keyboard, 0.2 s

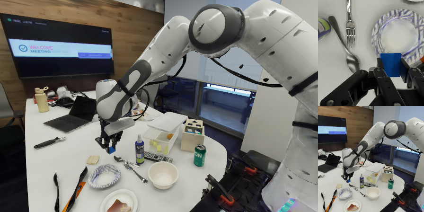R -229 448 590, -3 100 1, -66 -1 -75, 30. Camera 609, 1 34 94, 100 -3 0

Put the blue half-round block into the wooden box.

> d27 r22 w17 e1 x30
